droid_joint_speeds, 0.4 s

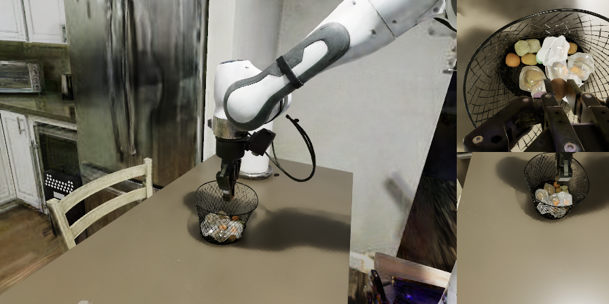R joints -4 8 -3 -124 -2 131 -11, 547 -72 117, -2 -3 -100, -10 99 -3, 20. Camera 276 577 481, 37 -87 -33, -91 -41 6

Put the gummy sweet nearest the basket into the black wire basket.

[-0.02, 0.11, 0.01, -0.02, 0.01, 0.12, -0.03, 1.00]
